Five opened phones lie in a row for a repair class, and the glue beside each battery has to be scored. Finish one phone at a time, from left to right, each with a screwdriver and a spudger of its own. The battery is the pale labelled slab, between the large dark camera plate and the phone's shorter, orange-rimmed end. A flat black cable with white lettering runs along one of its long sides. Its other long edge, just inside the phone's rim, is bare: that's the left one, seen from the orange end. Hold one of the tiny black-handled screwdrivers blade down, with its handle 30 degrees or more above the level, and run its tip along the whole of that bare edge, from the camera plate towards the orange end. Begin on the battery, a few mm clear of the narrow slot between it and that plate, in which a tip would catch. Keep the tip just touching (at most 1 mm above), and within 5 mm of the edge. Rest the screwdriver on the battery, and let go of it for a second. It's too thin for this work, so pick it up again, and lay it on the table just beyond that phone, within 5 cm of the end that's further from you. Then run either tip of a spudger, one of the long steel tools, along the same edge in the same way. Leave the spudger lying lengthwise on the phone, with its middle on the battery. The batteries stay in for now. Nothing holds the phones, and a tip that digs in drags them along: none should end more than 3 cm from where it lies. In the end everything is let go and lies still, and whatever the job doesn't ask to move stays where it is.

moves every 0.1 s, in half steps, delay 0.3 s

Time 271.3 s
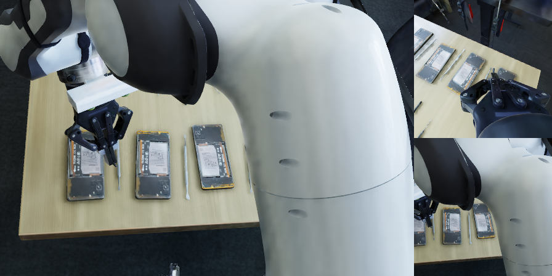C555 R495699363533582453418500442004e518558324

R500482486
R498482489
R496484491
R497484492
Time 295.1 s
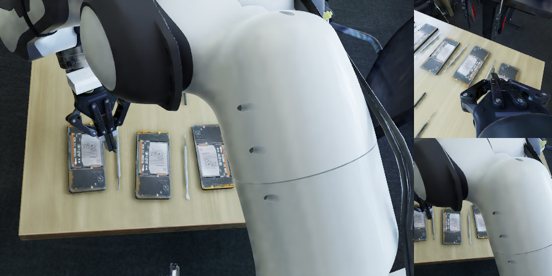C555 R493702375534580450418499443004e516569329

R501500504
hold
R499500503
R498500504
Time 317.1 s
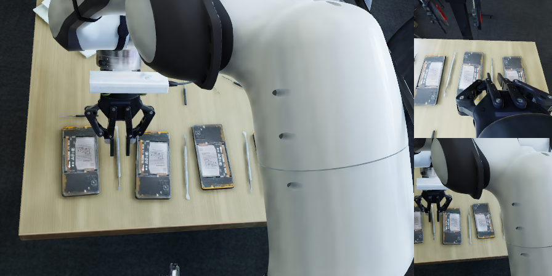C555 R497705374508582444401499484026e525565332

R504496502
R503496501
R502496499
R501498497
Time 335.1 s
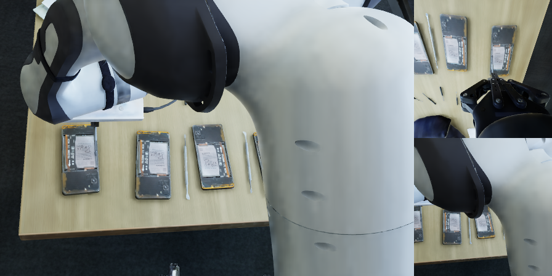C555 R483699387499600505401500483004e519548317

R501500504
R501500504
R499500503
R498500504
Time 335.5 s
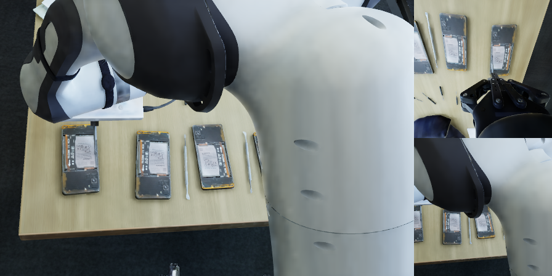C555 R483699388499600505401500483004e519548317

R498500504
R498500504
R501500504
R501500504
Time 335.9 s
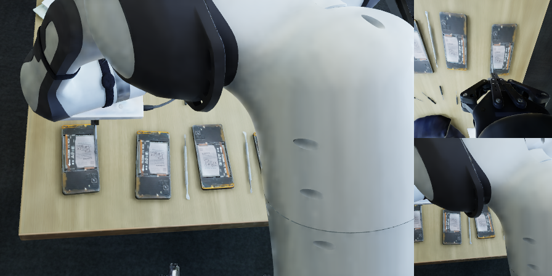C555 R483699388499600505401500483004e519548317

R501500504
R498500504
R498500504
R498500504
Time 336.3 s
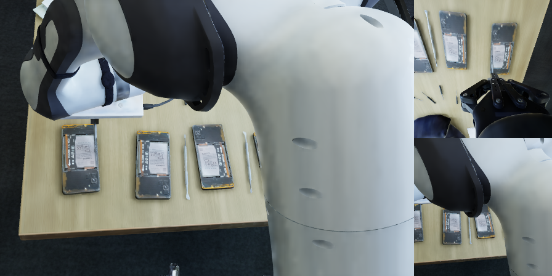C555 R483699389499600505401500483004e519549317

R499502503
R499502503
R501502504
R499502506
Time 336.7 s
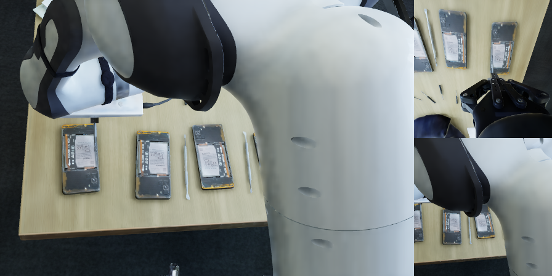C555 R482699390499600505401500483004e519549318

R499500506
R499500506
R498500504
R499502503
R499502503
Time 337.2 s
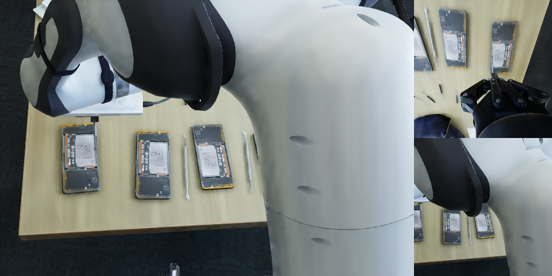C555 R482699390499600505401500483004e519549318

R499500503
R499500506
R499502506
R499502506
R499502503
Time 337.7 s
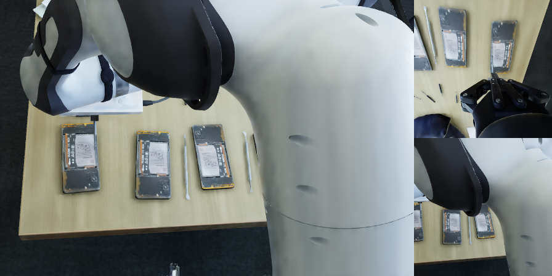C555 R482699391499600505401500483004e519549318

R499500503
hold
hold
hold
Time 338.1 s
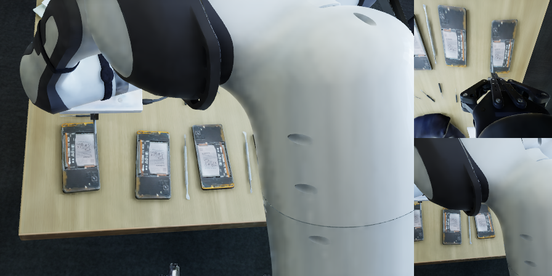C555 R482699392499600505401500483004e519550318

hold
R499500503
hold
R499500503
R501502504
R501500504
R501500504
R499502503
R499500503
R498500504
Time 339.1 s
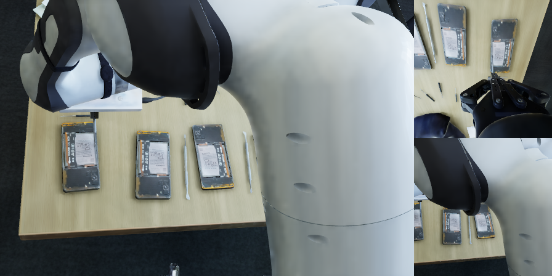C555 R482699392499600505401500483004e519550319

R498500504
R499500506
R501500504
R501500504
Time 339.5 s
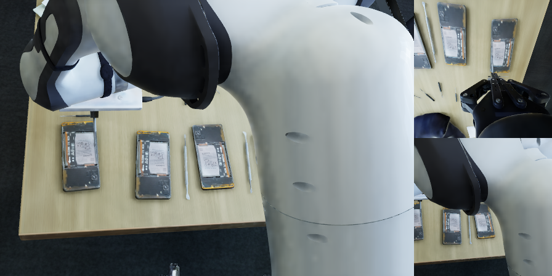C555 R482699393499600505401500483004e519550319

R499500503
R499500503
R499500503
R498500504
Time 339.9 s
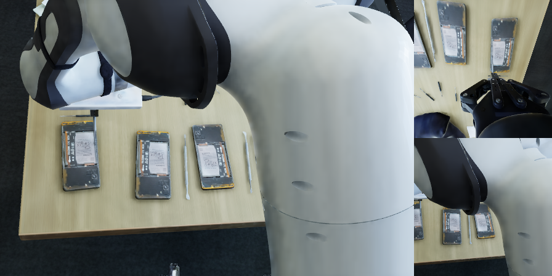C555 R482699393499600505401500483004e519551319

R499500506
R499500506
R501500504
R499500503
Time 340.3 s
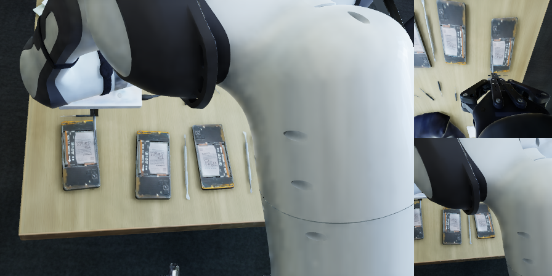C555 R482699394499600505401500483004e519551319

R499500503
R499500503
R499500503
R501500504
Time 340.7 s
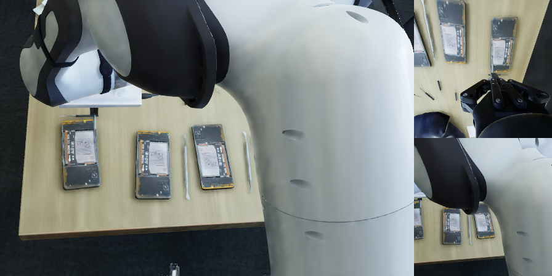C555 R482699395499600505401500483004e519551320

R501500504
hold
hold
hold
hold
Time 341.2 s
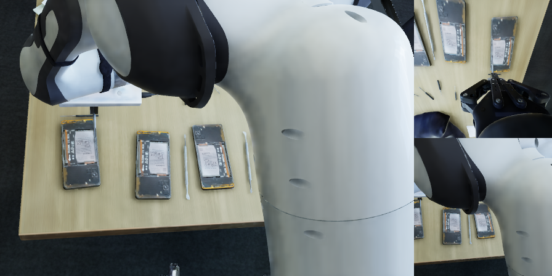C555 R481699395499600505401500483004e519551320

hold
R498500501
R499500503
hold
R498500504
R498500504
R499500506
R501500504
R501500504
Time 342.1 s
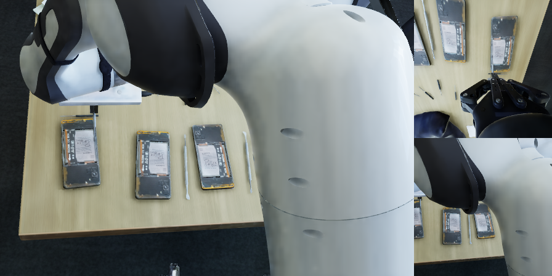C555 R481699396499600505401500483004e519552320

hold
R499500503
R498500504
R498500504
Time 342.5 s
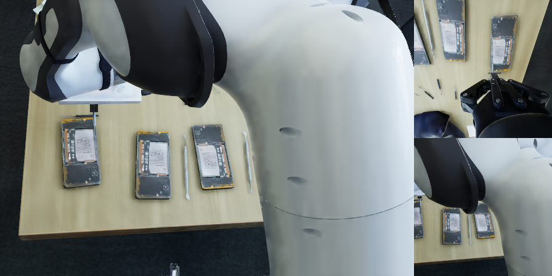C555 R481699396499600505401500483004e519552320

R499500506
R501500504
hold
hold
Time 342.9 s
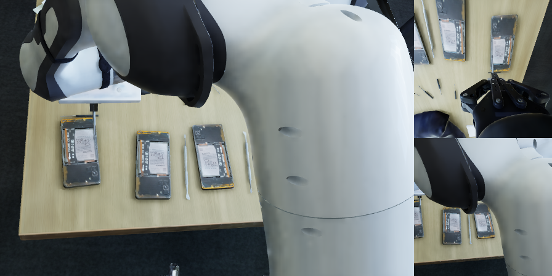C555 R481699397499600505401500483004e519552320

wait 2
R498500501
R499500503
hold
R498500504
R498500504
R499500506
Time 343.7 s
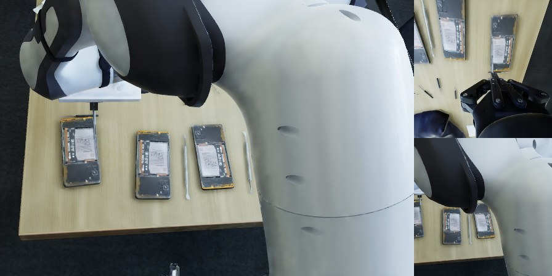C555 R481699397499600505401500483004e519553321

R499500506
R501500504
R501500504
hold
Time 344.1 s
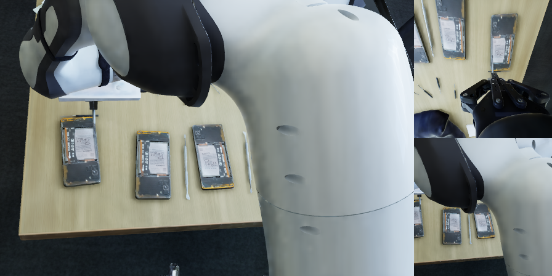C555 R481699398499600505401500483004e519553321

R499500503
R498500504
R498500504
R499500506
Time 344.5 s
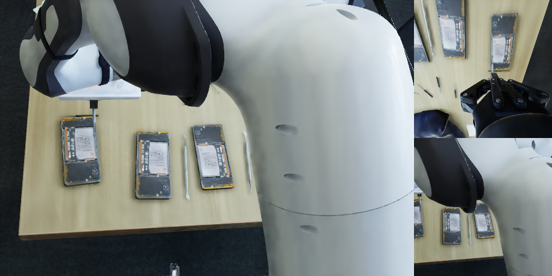C555 R481699398499600505401500483004e519553321

hold
hold
hold
hold
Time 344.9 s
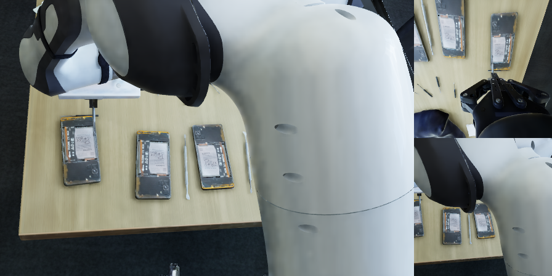C555 R481699399499600505401500483004e519553321

hold
hold
R499498503
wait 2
R499498503
R499498503
R499498503
R501500504
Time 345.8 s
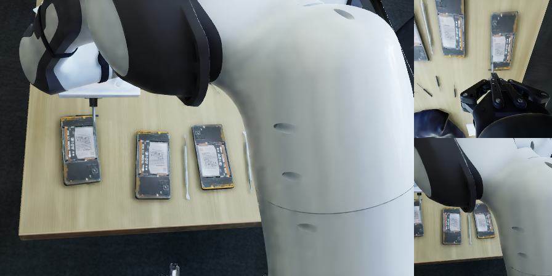C555 R481699400499600505401500483004e519554321

R501500504
R501500504
R498500504
R498500504
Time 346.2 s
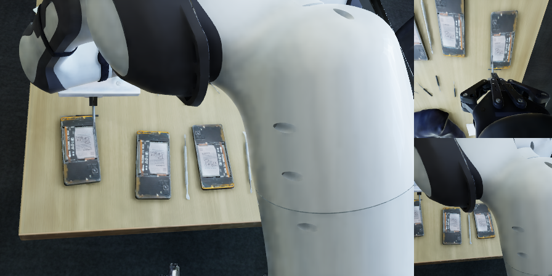C555 R480699400499600505401500483004e519554322

R498500504
hold
hold
hold
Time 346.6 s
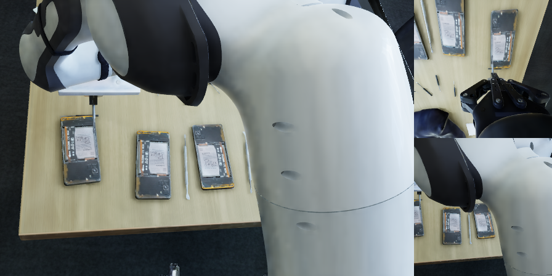C555 R480699401499600505401500483004e519554322

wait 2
R499500503
hold
R501500504
R501500504
R501500504
R501500504
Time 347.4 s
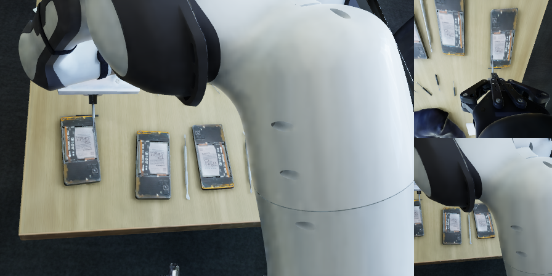C555 R480699401499600505401500483004e519554322

R499500503
R498502504
R498502504
R499502506
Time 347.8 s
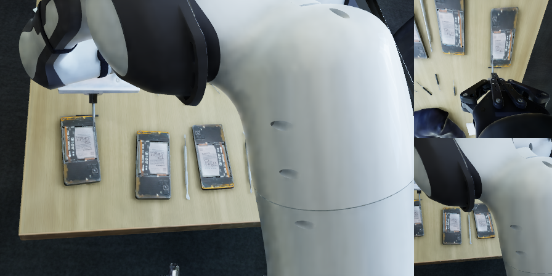C555 R480699402499600505401500483004e519555322

R499500506
R501500504
R501500504
hold
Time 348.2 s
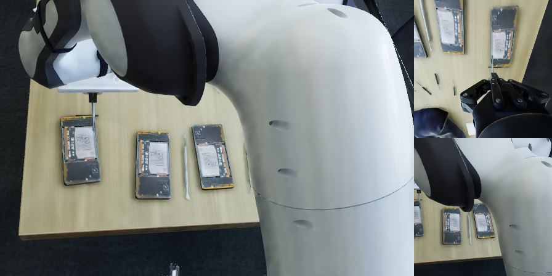C555 R480699402499600505401500483004e518555322

R499500503
R498500504
R498500504
R499500506
R501500504
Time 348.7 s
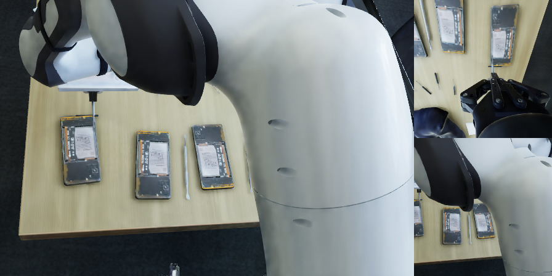C555 R480699403499600505401500483004e519555323

R501500504
R501500504
R498500504
R498500504
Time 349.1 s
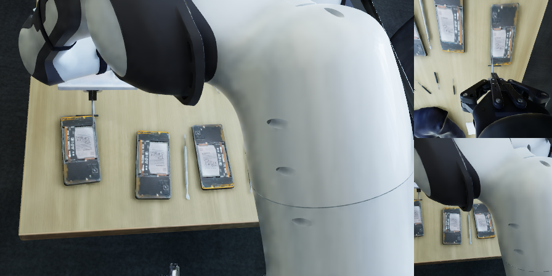C555 R480699404499600505401500483004e518556323

R498500504
R501500504
R501500504
R501500504
